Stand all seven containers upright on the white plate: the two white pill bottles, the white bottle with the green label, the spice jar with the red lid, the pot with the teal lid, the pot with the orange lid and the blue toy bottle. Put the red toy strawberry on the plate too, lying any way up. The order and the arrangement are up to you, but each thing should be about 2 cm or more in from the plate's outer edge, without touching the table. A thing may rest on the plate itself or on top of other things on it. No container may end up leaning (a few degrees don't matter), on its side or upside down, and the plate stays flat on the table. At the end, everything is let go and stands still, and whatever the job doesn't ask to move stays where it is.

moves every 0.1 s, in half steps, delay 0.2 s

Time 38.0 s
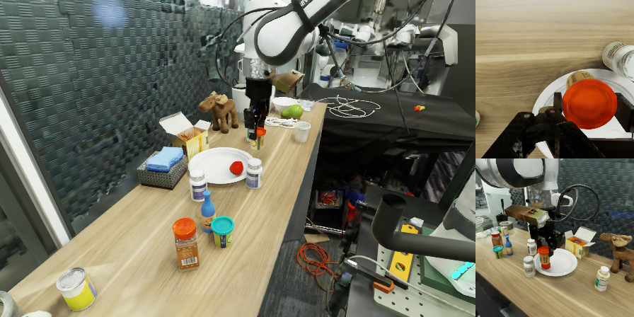C531 R508583418501600498461498408051e600466364

R396502480504484501490
R420502491506490501490
R426508493506492501490
R431510496506494501490
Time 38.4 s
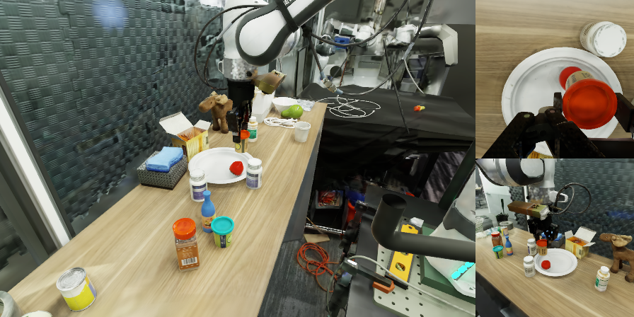C531 R497583413501600497469497405051e594469366

R433510495506494499490
R443506497506498499490
R451512499
R456514502
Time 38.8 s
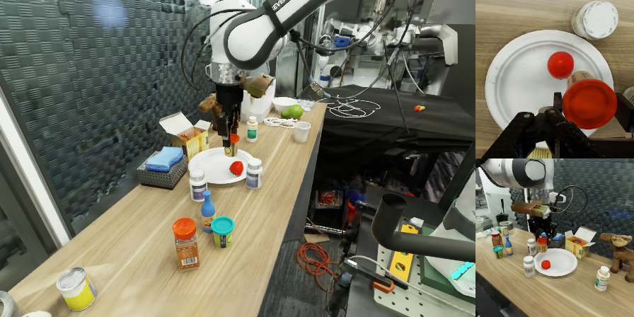C531 R491585411501600497473498404051e591471368

R462516503
R464516504506502501490
R464514504505502503490
R464512504505502503490
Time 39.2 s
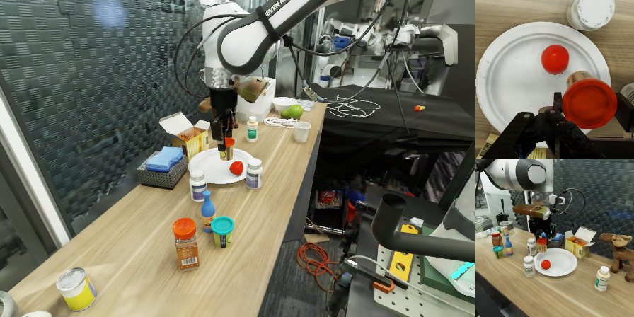C531 R489588410502600497473498404051e588473370

R462512503507504504490
R462510503507504504490
R464506506507504504490
R468502507507504506490
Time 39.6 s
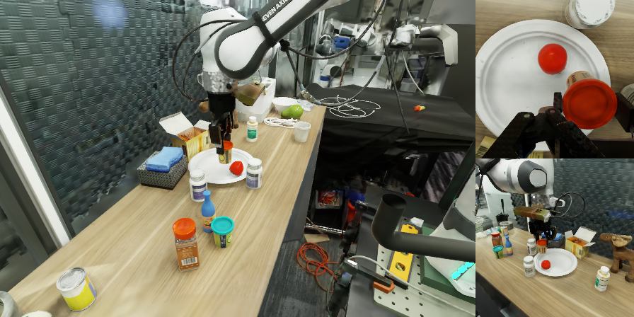C531 R488590409503600496473497404051e587474370

R469500509507502506490
R471498510507502506490
R471498510507502506490
R473500508507502506490
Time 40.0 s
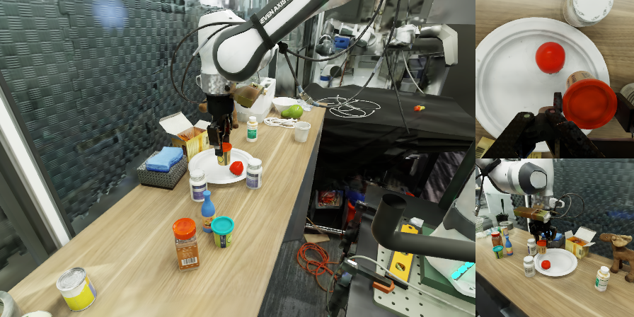C531 R487590409503600497473498404051e586475371

R481502504505502503490
R489502502
R496502501
hold
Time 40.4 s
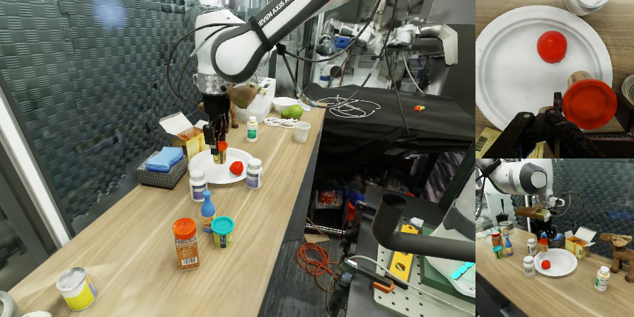C531 R484590410501600500472500404051e585475371

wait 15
R506522499
R508540500
R510554500
R506548499
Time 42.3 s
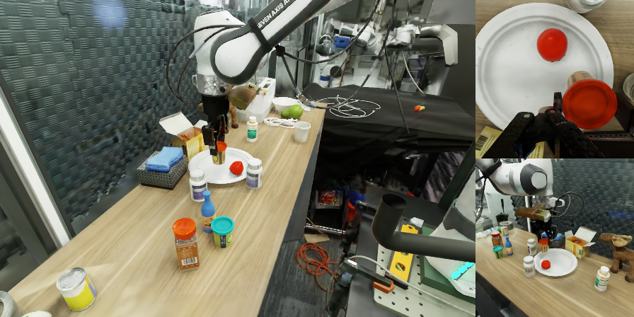C531 R484593411501600500472500404051e584476372

R502544499
R498538500
R498534500
R498530500
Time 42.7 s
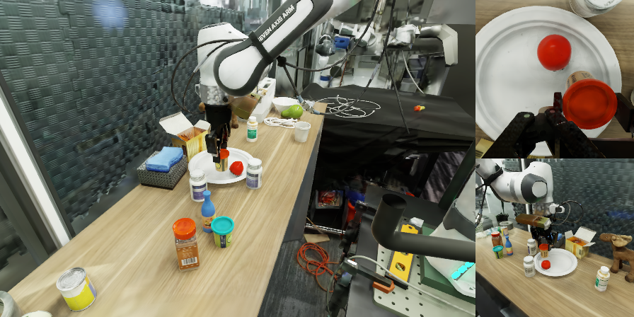C531 R485598411501600500472500404051e583477373

R499528498
R497528497
R497528497
R497528497
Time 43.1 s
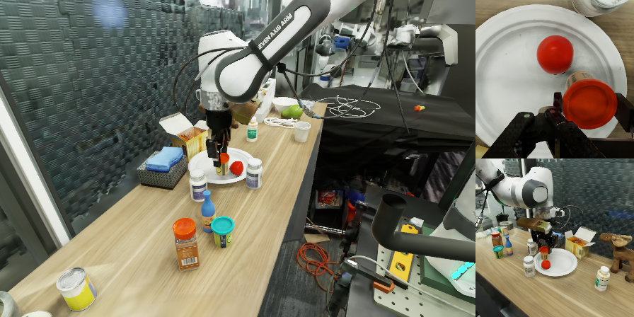C531 R485602411501600500472500404051e582479374

R497522497
R497516497
R497510497
R497506497
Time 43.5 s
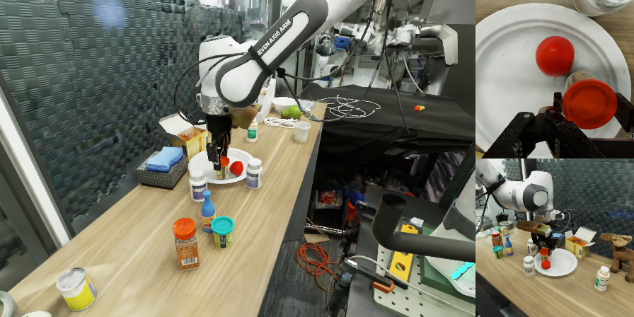C531 R485604411501600499472500404051e581479375

R499506498
R499504498
hold
hold
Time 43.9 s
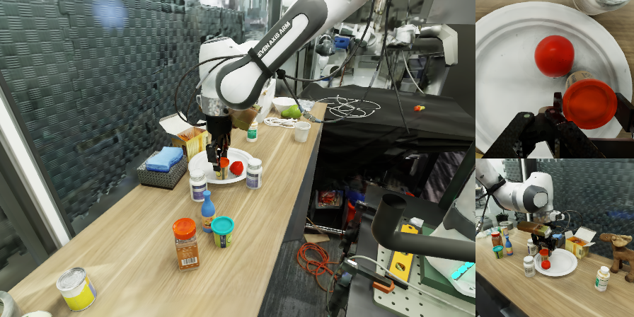C531 R485605411501600500472500404051e581480375

hold
R500500500500500500522
R500500500500500500522
R500500500500500500522
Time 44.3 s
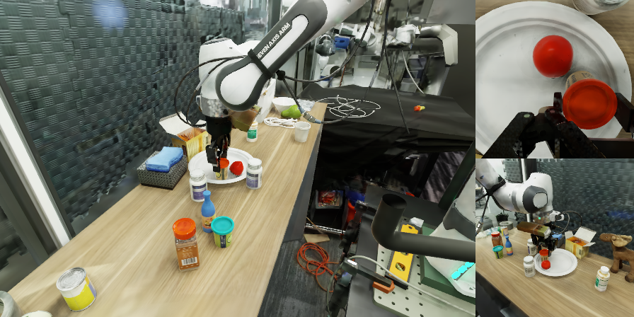C531 R485605411501600500472500404051e581480375

R500500500500500500516
R502500500500500500507
hold
hold
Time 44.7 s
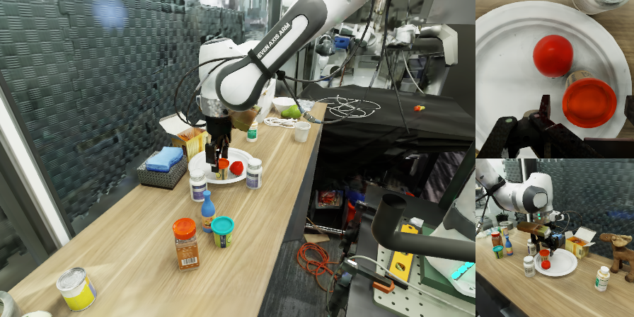C531 R485605411501600500472500404072e581479374

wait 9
R500484500
R500468500
R511446496
R523430491498502500500
R546430480497508497500
R569438469495512497500
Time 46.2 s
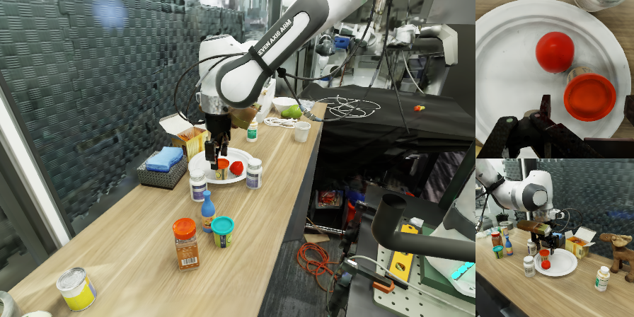C531 R484601412499600501472501404072e583478373

R585450463495516497493
R596460459495518497493
R594468460495518497494
R583472462497518497500
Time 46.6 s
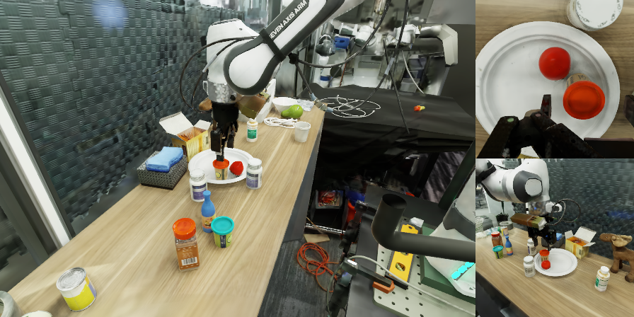C531 R494593408500600501465501406065e590471367

R569476467496516499500
R547482474496510501500
R538484480496508501500
R529486482497506503500
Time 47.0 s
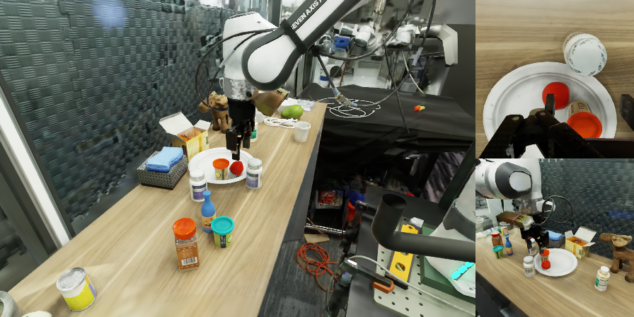C531 R503591405502600501460501409065e596467363

R526488484497506503500
R524488485497506503500
R522488485498506501500
R520486486498504501500
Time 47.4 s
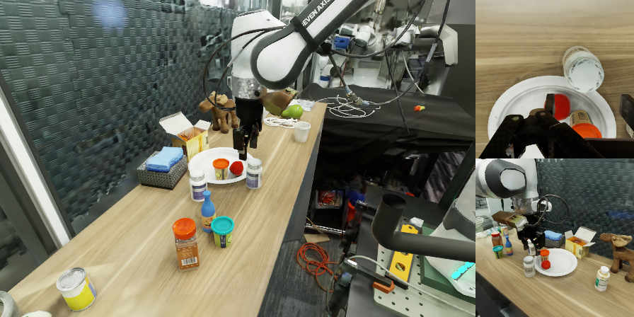C531 R507590403502600501458501409065e599465360

R520486486
R515488487497504503500
R511488490
R506490491
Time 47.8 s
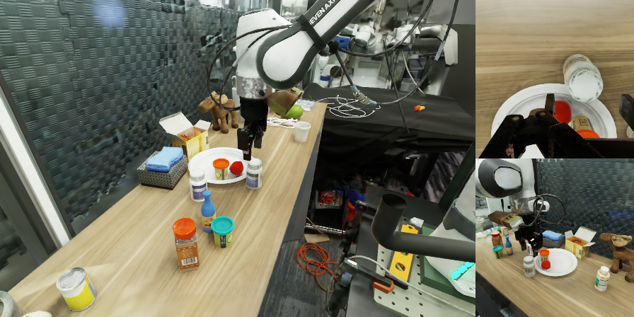C531 R509590402502600501457502410065e601464359

R504492493
R501492494
R499492494
R499494496
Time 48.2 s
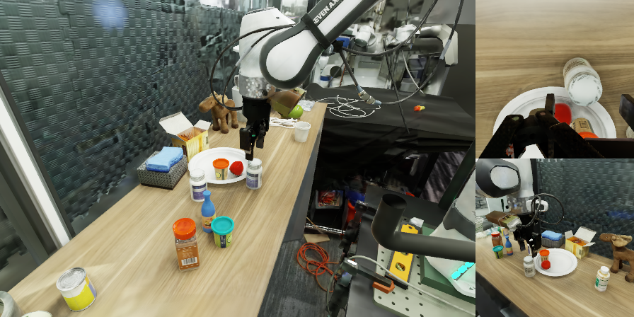C531 R510589402501600501456501410065e602464358

R499494496
hold
hold
hold
